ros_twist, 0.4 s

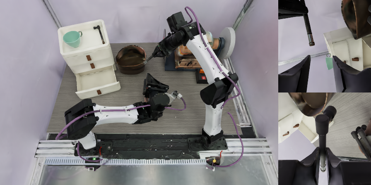R 403 -52 279, 40 41 -82, -59 -57 -58, 11. L 273 -7 249, 99 -8 -10, -8 25 -96, 37. Camera -175 30 909, 49 2 -87, -4 -100 -4

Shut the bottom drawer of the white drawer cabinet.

right_twist: {linear: {x: 0.004, y: 0.001, z: -0.003}, angular: {x: -0.01, y: 0.00, z: 0.01}}
right_gripper: {position: 0.000}
left_twist: {linear: {x: 0.000, y: 0.000, z: 0.000}, angular: {x: 0.00, y: 0.00, z: 0.00}}
left_gripper: {position: 0.038}
